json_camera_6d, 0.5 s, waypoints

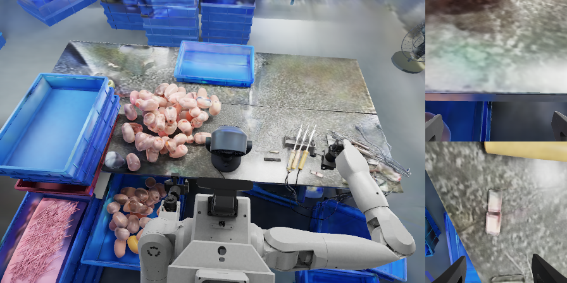R 624 128 1296, -1 48 88, 34 -82 45, 53. L -202 233 1357, 5 -40 92, 100 5 -3, 89. Camera 1304, 2 -50 -87
{"right": {"position": [0.624, 0.128, 1.296], "rotation": [-0.941, -0.300, 0.154, 0.337, -0.825, 0.454], "gripper": 0.053}, "left": {"position": [-0.202, 0.233, 1.357], "rotation": [0.037, -0.916, -0.399, 0.998, 0.053, -0.030], "gripper": 0.089}}

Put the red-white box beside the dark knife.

{"right": {"position": [0.631, 0.196, 1.397], "rotation": [-0.909, -0.377, 0.179, 0.416, -0.790, 0.450], "gripper": 0.055}, "left": {"position": [-0.202, 0.233, 1.357], "rotation": [0.037, -0.916, -0.399, 0.998, 0.053, -0.030], "gripper": 0.089}}
